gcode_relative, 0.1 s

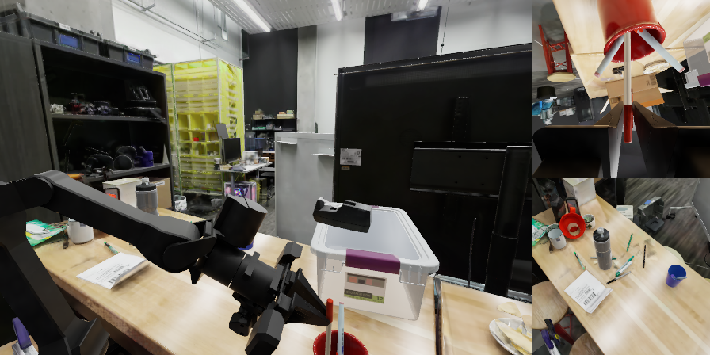R 220 -315 163, 34 -83 -44, 94 27 22, 8. Camera -113 -427 442, 83 52 -19, 53 -85 0

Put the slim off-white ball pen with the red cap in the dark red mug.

G91 G1 X1.2 Y0.5 Z-5.1 A0.0 B0.0 C0.0 S0.0
